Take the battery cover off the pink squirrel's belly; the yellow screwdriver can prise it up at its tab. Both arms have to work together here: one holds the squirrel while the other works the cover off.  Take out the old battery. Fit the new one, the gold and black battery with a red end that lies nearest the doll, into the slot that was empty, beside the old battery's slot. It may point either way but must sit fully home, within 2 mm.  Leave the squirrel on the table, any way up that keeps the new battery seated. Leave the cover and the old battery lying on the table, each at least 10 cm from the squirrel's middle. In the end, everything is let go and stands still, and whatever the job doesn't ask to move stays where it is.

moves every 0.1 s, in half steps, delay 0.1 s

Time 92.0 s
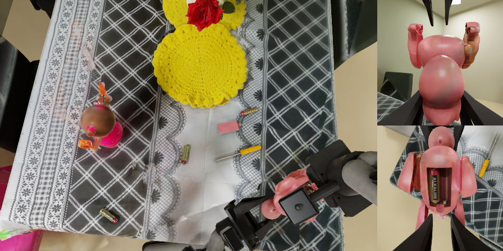C573 R567636269503600495451506587021e618551206 L557659261574453548554501416036e465655185

R527498538501504510521 L493502505503498508490
R532500546500502514521 L485502510508496517490
R551504563502508514512 L479500509511498524490
R533500542501506510500 L484506502508500519490
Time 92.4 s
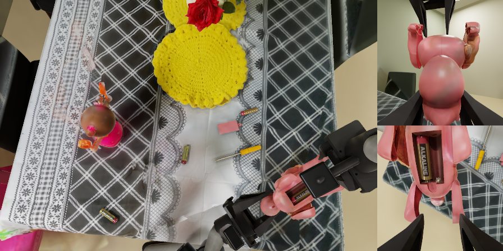C573 R575638277496600493454504588040e620554208 L555658263576456548556506417036e463654186

R527500540501504510521 L486508502508500519490
R532500552502504514521 L483508504509498521490
R548504565502508514513 L479504507511496524490
R529504540501504510500 L483506504508498517490
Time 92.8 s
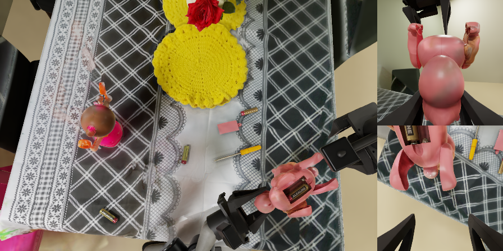C573 R583640286488599492457502590060e621558211 L552659265580464547556518419036e458651187

R508494519e507512507 L481508506509498523490
R491486507e508506499 L474508511514498534490
R495486505 L464506516517496538490
R503490504 L462508517519496539490
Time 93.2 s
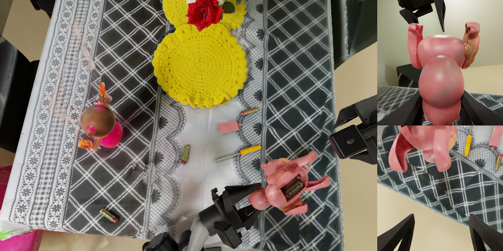C573 R584642289484598492458501591061e622561213 L549660267585475547553533422036e453646188

R503488506 L466510514517496538490
R501486508 L466508516517496538490
R501488506 L466504516518496536490
R501494504 L464506518518494536490
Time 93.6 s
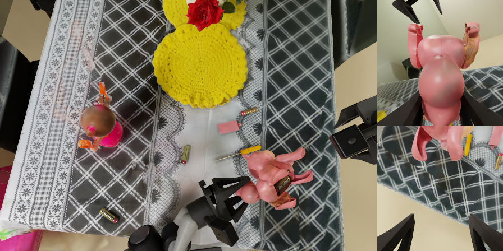C573 R585641289484598492458500591061e622561213 L543661271588491547544555429036e446638190

R500496502 L464506518517494538490
R500496502 L462506517517494538490
R500496502 L462504517517496538490
L464506516518496536490
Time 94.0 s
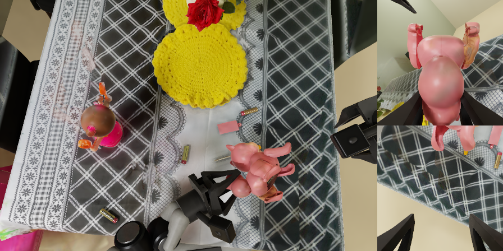C573 R585641290484599493458500591061e622561213 L537662274586507550530572437036e440631191

L464506516517496538490e480468496
L464508516515496538490
L462510515515496538490
L462512515515496540490
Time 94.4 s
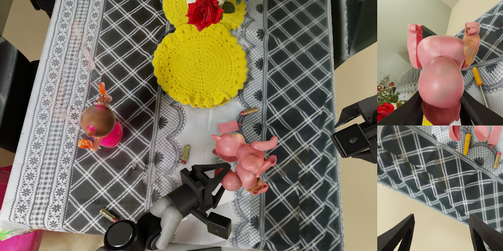C573 R585641290484599493458500591061e622561213 L530661278581521555514584448036e437625191

L464510516515496540490
L464508516515496538490
L464512514515496538490
L462512513515496540490
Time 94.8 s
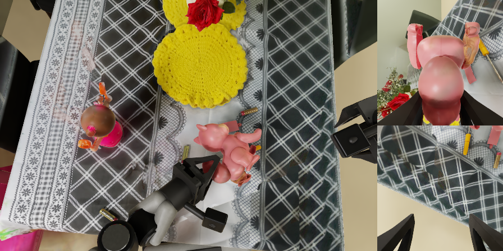C573 R585641290484599493458500591061e622561213 L524662282572533561493591459036e434619191

L462510513515498540490
L462508513513498540490
L460510513513498540490
L462508513513500540490
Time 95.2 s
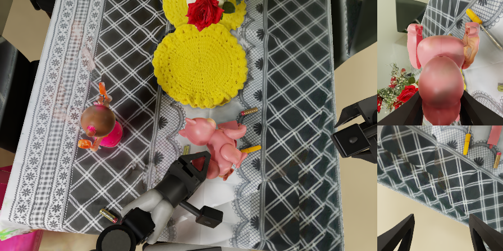C573 R585641290484599493458500591061e622561213 L518663285561544566471590468036e433615191

L460510511513500542490
L460510511513500542490
L461510509513502542490e497466508
L461510509511502540490e497466508
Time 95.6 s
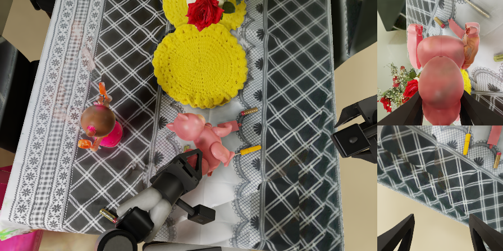C573 R585641290484599493458500591061e622561213 L513665287549552570447582476036e432611192

L456508517513500542490
L447510520513498544490
L452512514511498542490
L452512512513500542490
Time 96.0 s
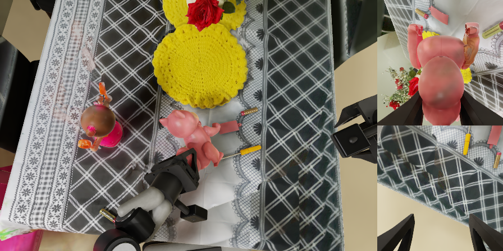C573 R585641290484599493458500591061e622561213 L508666288537557573427567484036e432607193

L452514512513500542490
L450512514511498542490
L452512512511500542490
L454508514513500542490
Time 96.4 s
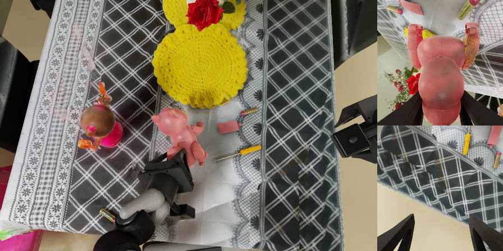C573 R585641290484599493458500591061e622561213 L502668289523559577412547490036e432605193

L456510511511500540490
L463510509510500533490
L468506510509500527490
L475502509506498517490e503488506
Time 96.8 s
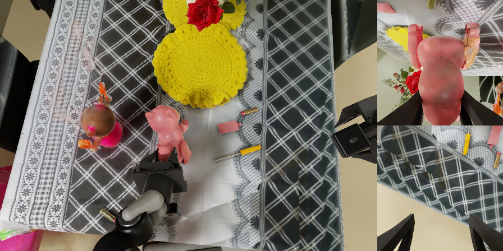C573 R585641290484599493458500591061e622561213 L497670290511558581404526495036e432604194

L477502509504498517490e503488506
L474496513508498519490
L473502509507498523490
L471504508507498523490
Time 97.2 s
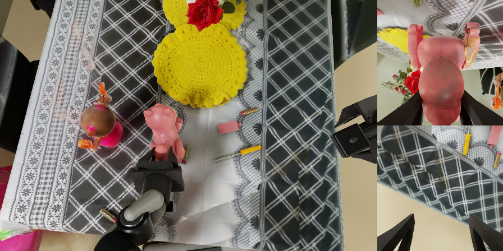C573 R585641290484599493458500591061e622561213 L494671291506556583401516496036e433603195

L477502507506498515490
L483500506503498506490
L485500506
L483500506
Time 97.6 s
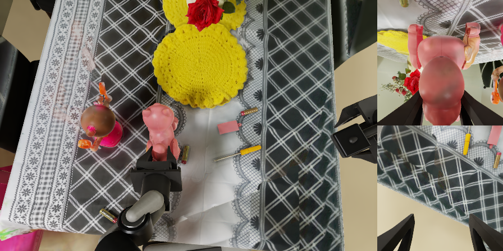C573 R585641290484599493458500591061e622561213 L493671291503555584401510497036e433603195

L485500506
L485500504
L489498505
L492496503
L492496503
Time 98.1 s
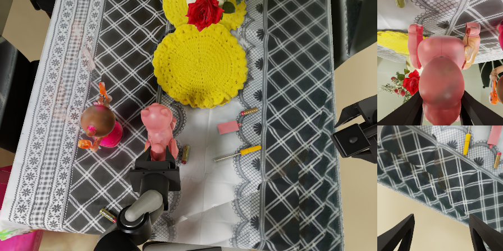C573 R585641290484599493458500591061e622561213 L492672292502555584400509497036e433603195

L494498503
L496498501
hold
hold
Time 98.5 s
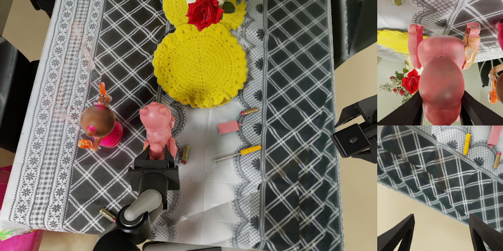C573 R585641290484599493458500591061e622561213 L492671292502554584400509496036e433603195

hold
L496518501503500508490
L492532503504500513490
L494542497500500512490
L503536494499502508490
L504520497
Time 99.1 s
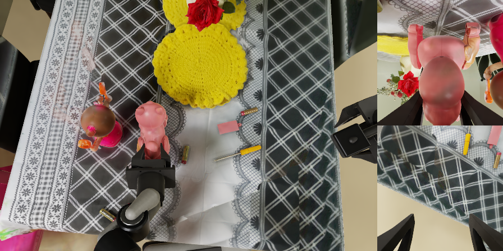C573 R585641290484599493458500591061e622561213 L488676293497551586400500496036e434606196

L504520497
L506518497
L508520497
L508520497
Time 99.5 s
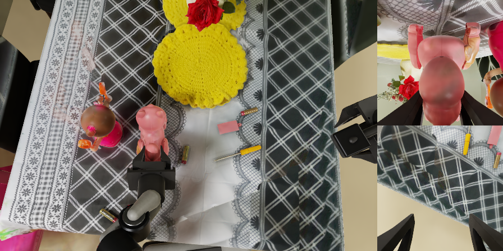C573 R585641290484599493458500591061e622561213 L488679293496551586400498496036e435608197

L508518497
L508514497e507498511
L508512499e506496513
L508502503
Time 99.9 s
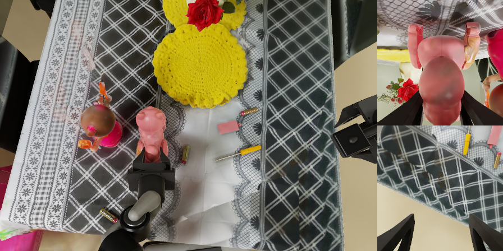C573 R585641290484599493458500591061e622561213 L488682293495551586400498496036e435609197

L510506497
L509506495
L509506495
L509504495
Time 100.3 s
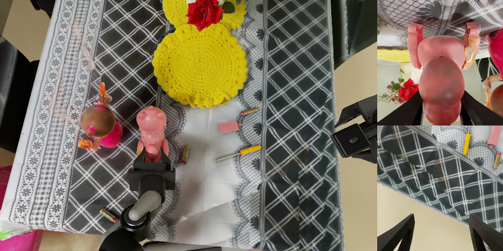C573 R585641290484599493458500591061e622561213 L488682293495551586400498496036e436608198

L506504497
hold
hold
hold
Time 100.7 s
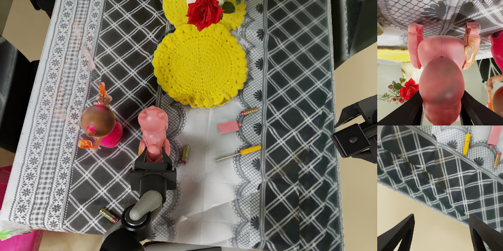C573 R585641290484599493458500591061e622561213 L489682293496551586400499496036e436609198

hold
L500500498500500500526
L500500500500500500526
L500500500500500500524
L500500500500500500505
hold
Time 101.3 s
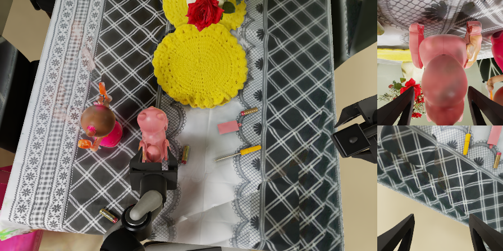C573 R585641290484599493458500591061e622561213 L489682293496551586400499497060e436608198

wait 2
L500482470
L502462440
L498450423
L486446432
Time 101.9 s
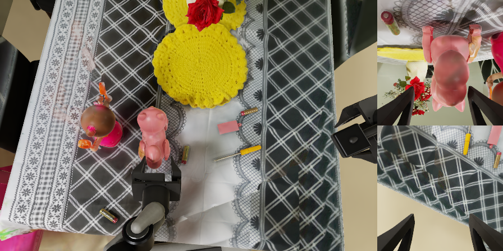C573 R585641290484599493459500591061e622561213 L492679285499552585400501498060e434605195

L487464460
L489484489
L490494503
L494492503
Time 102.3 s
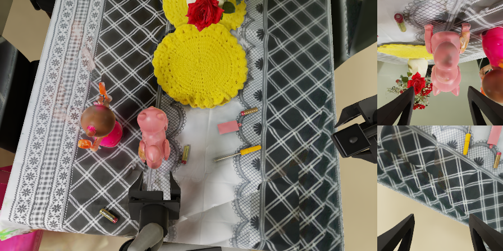C573 R585641290484599493458500591061e622561213 L491675277498553585400500498060e432599190

L494492503
L494492503
L494494503
L496496501
L498496500
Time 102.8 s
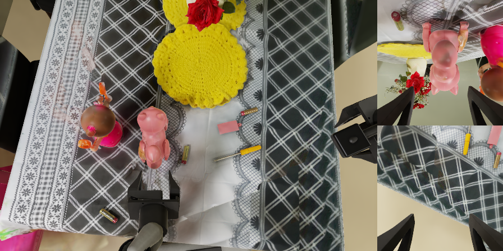C573 R585641290484599493458500591061e622561213 L490674278497552585400500497060e432599190

L498498500
hold
hold
hold
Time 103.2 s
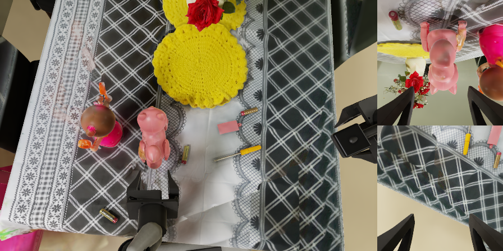C573 R585641290484599493458500591061e622561213 L490674278497552586400499497060e432599190

hold
hold
hold
hold
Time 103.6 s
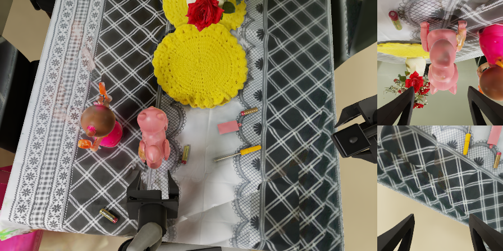C573 R585641290484599493458500591061e622561213 L490674278497552586400499497060e432599190

hold
hold
hold
hold
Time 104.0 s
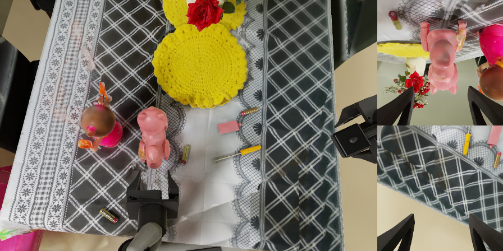C573 R585641290484599493458500591061e622561213 L490674278497552586400499497060e432599190

hold
hold
hold
hold
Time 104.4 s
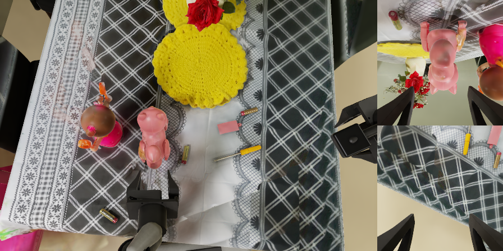C573 R585641290484599493458500591061e622561213 L490674278497552586400499497060e432599190

done
